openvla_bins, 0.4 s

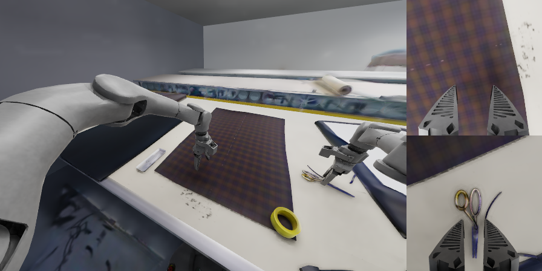R 714 257 667, 3 81 58, 74 -41 53, 61. L -5 182 740, 1 82 58, -67 44 -60, 100. Base. Camera 633, -2 -82 -57

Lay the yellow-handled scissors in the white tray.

126 133 129 127 127 128 0 128 128 128 128 128 128 216 128 128 128
